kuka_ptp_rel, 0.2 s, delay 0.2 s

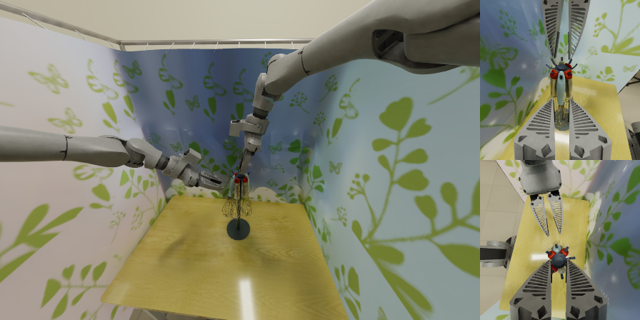R joints 84 -8 -140 -76 83 -26 59, 554 14 438, 1 25 -97, 100 6 2, 35. L joints -80 68 154 -107 -70 0 -38, 530 118 364, 23 -75 -62, -96 -27 -3, 34. Base. Camera 48 23 776, 87 0 -50, 0 -100 0

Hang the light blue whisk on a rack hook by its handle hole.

R: PTP_REL {A1 0.15, A2 0.03, A3 0.02, A4 0.18, A5 0.00, A6 -0.04, A7 0.30}
R: GRIP(35.6)
L: GRIP(35.6)
